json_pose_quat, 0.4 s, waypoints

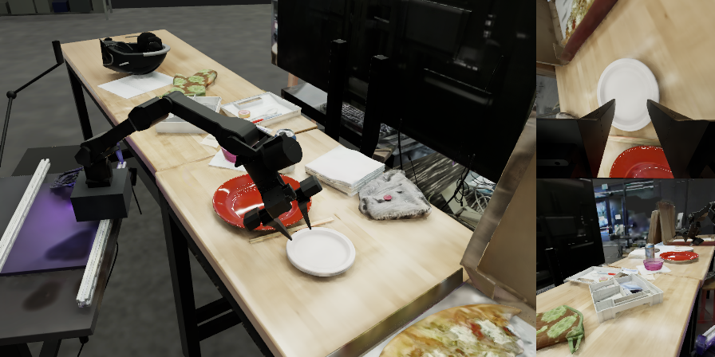R 499 -388 72, 47 -36 -81, -87 -2 -50, 45. Camera 312 -1167 718, 13 83 -54, 99 -15 0
{"arm": {"position": [0.499, -0.388, 0.072], "rotation": [0.053, -0.647, 0.696, -0.307], "gripper": 0.045}}

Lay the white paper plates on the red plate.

{"arm": {"position": [0.489, -0.390, 0.066], "rotation": [0.056, -0.641, 0.706, -0.296], "gripper": 0.030}}
